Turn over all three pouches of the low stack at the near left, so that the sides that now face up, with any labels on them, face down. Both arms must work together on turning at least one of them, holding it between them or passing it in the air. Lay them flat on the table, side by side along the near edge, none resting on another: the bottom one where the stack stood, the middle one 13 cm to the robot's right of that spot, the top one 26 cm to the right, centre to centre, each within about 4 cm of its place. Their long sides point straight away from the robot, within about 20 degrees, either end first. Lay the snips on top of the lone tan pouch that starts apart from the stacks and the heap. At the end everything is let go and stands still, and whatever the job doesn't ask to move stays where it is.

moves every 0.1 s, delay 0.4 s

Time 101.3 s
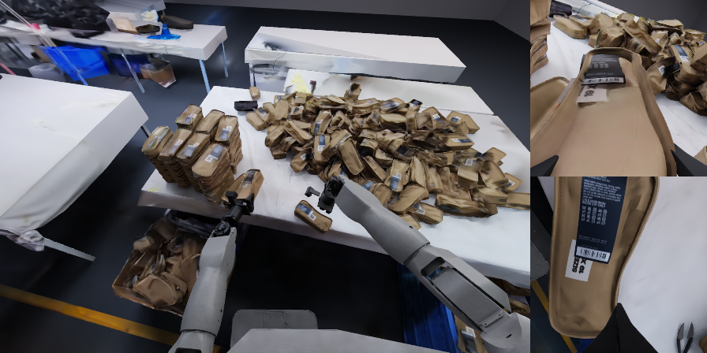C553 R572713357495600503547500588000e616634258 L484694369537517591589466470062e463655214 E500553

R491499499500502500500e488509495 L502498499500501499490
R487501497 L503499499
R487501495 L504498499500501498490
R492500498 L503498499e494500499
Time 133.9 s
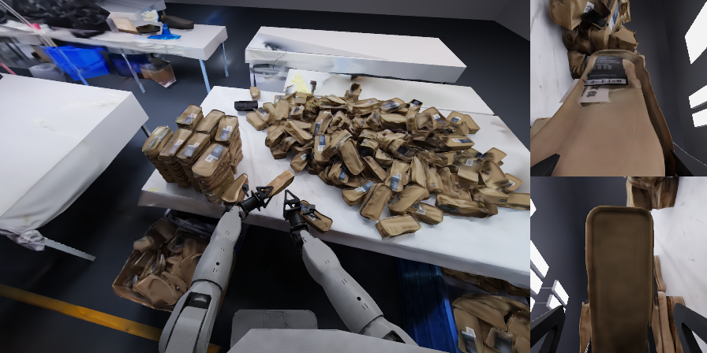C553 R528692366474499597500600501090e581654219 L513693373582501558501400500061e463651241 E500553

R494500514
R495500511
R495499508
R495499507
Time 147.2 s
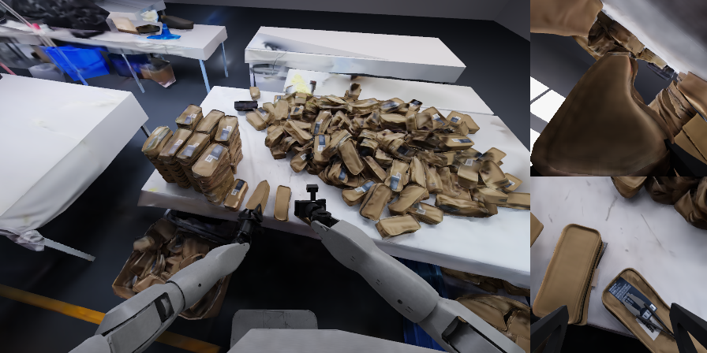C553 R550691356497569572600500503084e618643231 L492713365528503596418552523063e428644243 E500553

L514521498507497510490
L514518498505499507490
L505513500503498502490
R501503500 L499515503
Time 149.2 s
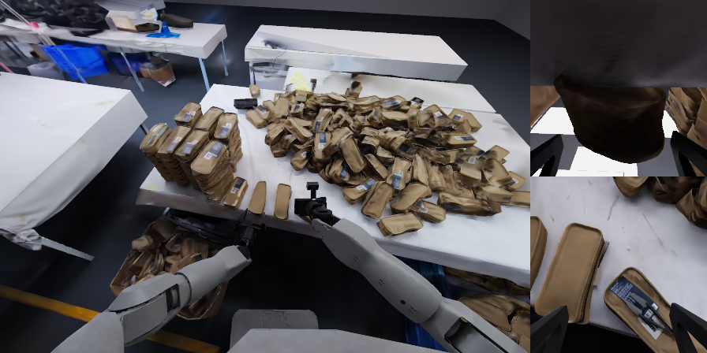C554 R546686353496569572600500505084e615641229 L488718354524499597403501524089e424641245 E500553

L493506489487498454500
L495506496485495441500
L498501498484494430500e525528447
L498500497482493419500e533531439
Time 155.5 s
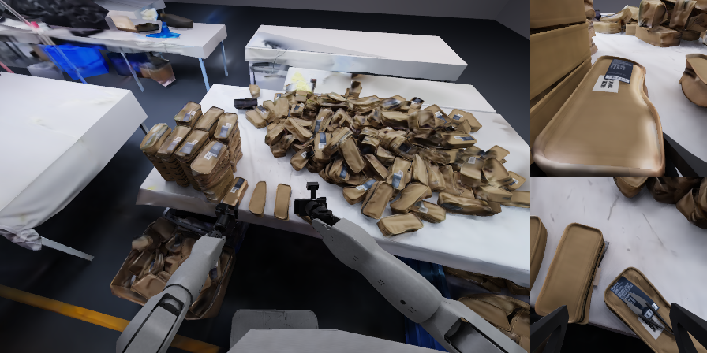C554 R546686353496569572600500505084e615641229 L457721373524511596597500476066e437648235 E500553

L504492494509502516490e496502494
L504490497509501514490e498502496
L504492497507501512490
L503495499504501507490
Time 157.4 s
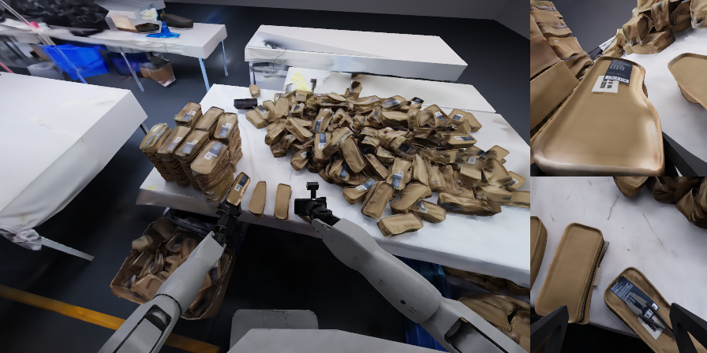C554 R546686353496569572600500505084e615641229 L461710368526500597581554478066e429647229 E500553

L500500503514501553490
L495499504515499552490
L495497504516499552490
L495496505516500552490
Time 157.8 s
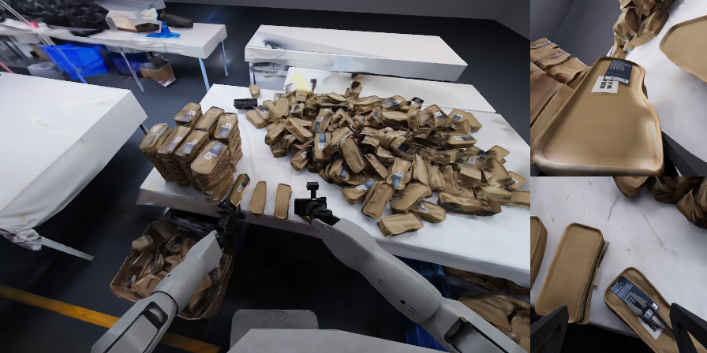C554 R546686353496569572600500505084e615641229 L462710368527500596547587487066e425646231 E500553

L496498505515500552490
L494497506515499552490e486490516
L495495507516499552490
L496495506517499554490
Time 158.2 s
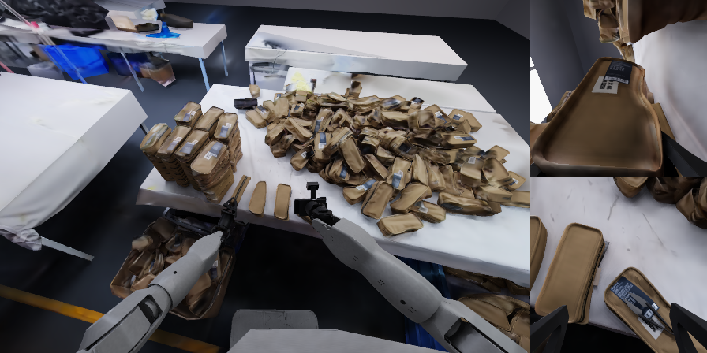C554 R546686353496569572600500505084e615641229 L462710368527500596472596508066e420642235 E500553

L495499507515499541490
L492502510514497528490
L490508512511496519490e526512506
L496513509509495515490e533516504
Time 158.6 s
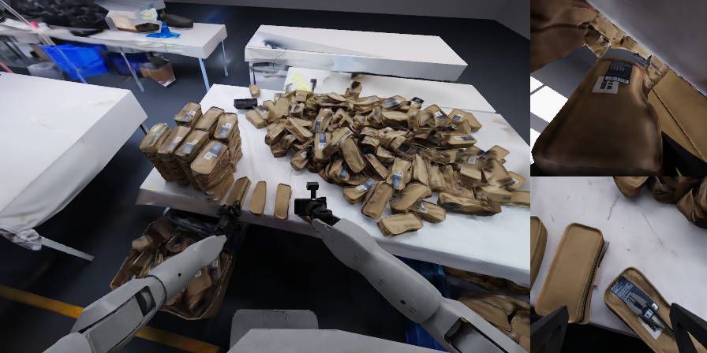C554 R546686353496569572600500505084e615641229 L462711367527502596417551522066e415638241 E500553

L503518500506496510490
L507521496503498507490
L503516500502499504490
L500517499
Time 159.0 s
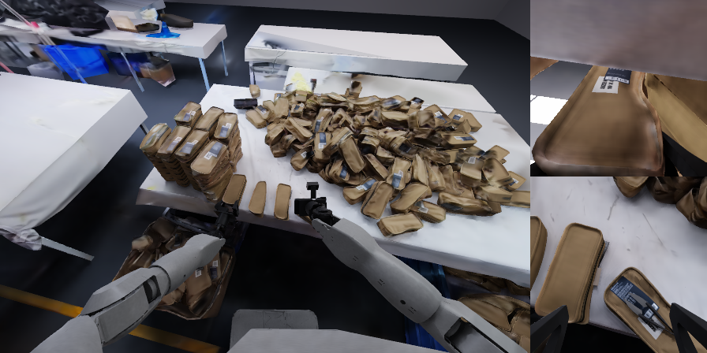C554 R546686353496569572600500505084e615641229 L457711372524494597403510524066e418637247 E500553

L504515495500500499525
L506510494499499499525
L505508494499499499522
L503505496500500500505
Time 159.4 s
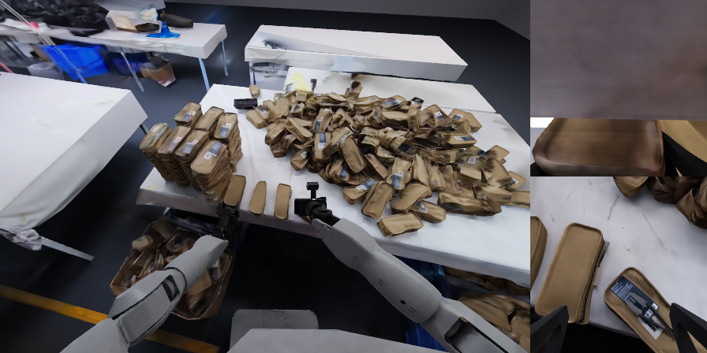C554 R546686353496569572600500505084e615641229 L457717373522492597402500522066e429642246 E500553

L500504499
L500503499
L502502499e497500502
L499501490497500501500e476498491
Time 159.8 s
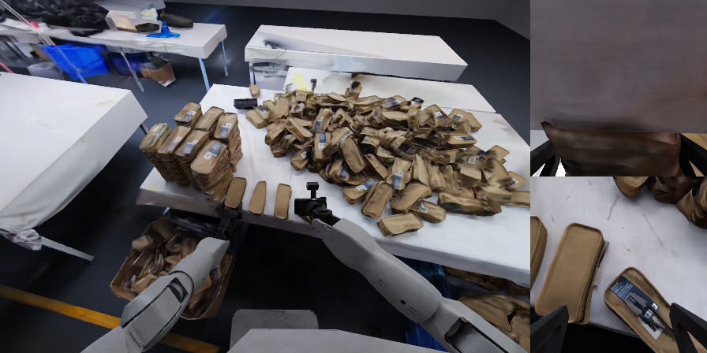C554 R546686353496569572600500505084e615641229 L458719371522492597402500522089e435645245 E500553

L494500481495500501500
L486498475494501502500
L478503471494499503500e452489480
L482500469494500502500e451485484
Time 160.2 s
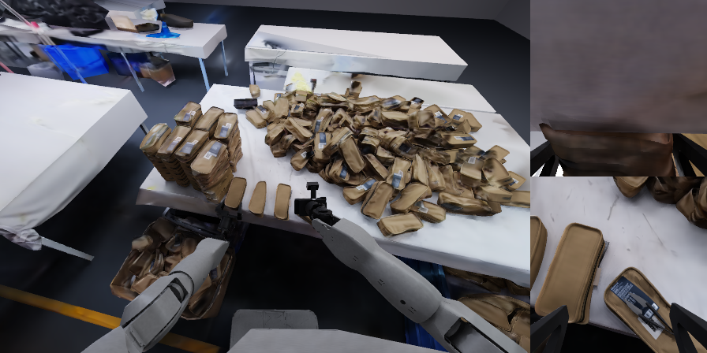C554 R546686353496569572600500505084e615641229 L458719371521492597402500521089e436645245 E500553

L488492476495501502500
L488484486497500501500
L493492493
L493491484498500501500e472485496
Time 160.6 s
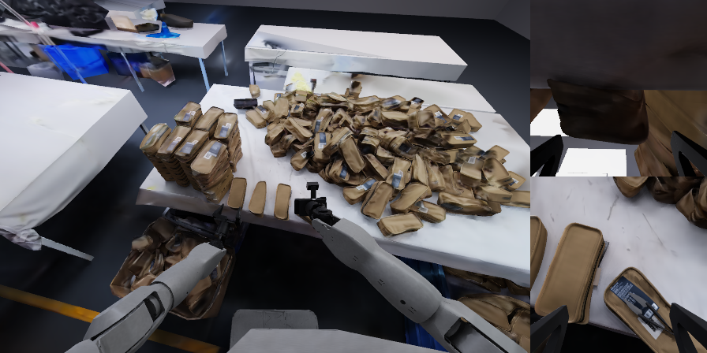C554 R546686353496569572600500505084e615641229 L456719361522501598402501522089e419641236 E500553

L492488472495499501500e462479491
L494488480497501501500
L487493496
L491501502
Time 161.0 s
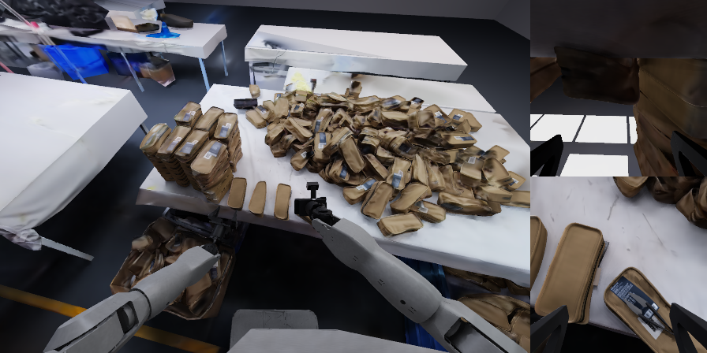C554 R546686353496569572600500505084e615641229 L454714356522504597403501522089e407637232 E500553

hold
L502501501
hold
hold
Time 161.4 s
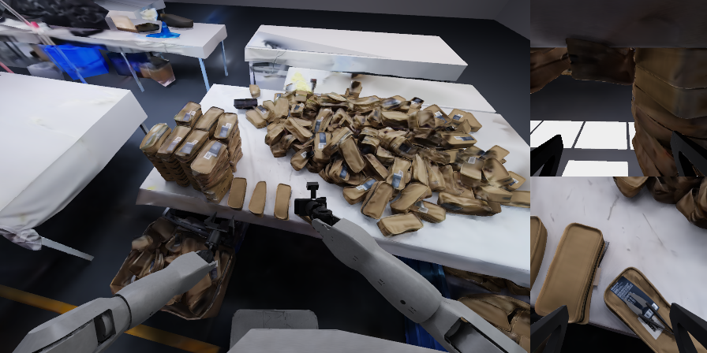C554 R546686353496569572600500505084e615641229 L451711348522508597402500522089e398631229 E500553

hold
hold
hold
hold
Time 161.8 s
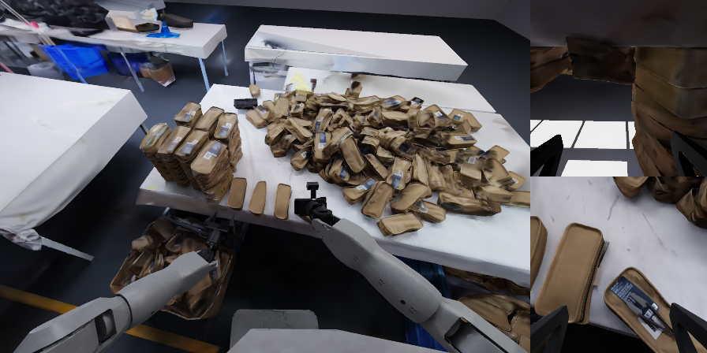C554 R546686353496569572600500505084e615641229 L452711349522508597402501522089e398631229 E500553

hold
L499502500
hold
hold
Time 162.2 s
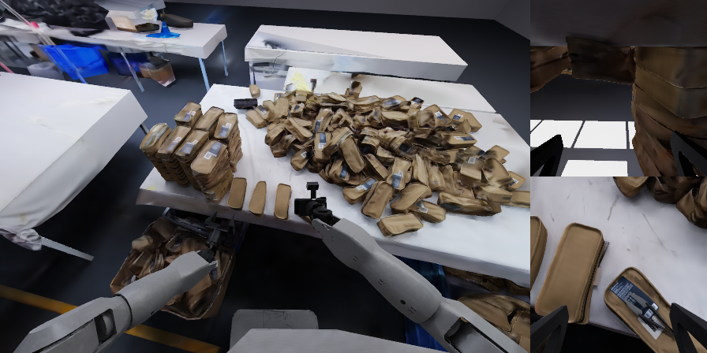C554 R546686353496569572600500505084e615641229 L452711349522508597402501522089e398631229 E500553

hold
hold
hold
hold
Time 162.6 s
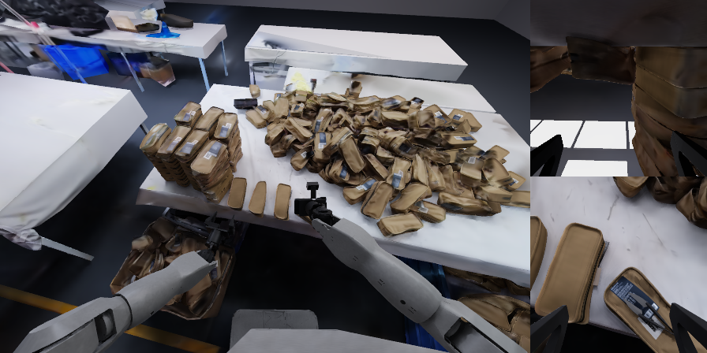C554 R546686353496569572600500505084e615641229 L452711349522508597402501522089e398631229 E500553

hold
hold
hold
hold
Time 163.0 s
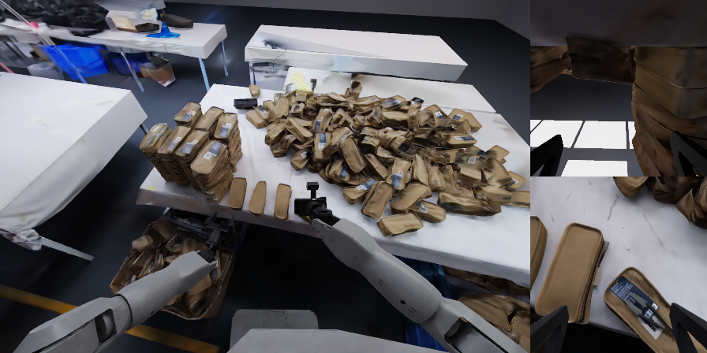C554 R546686353496569572600500505084e615641229 L452711349522508597402501522089e398631229 E500553

done
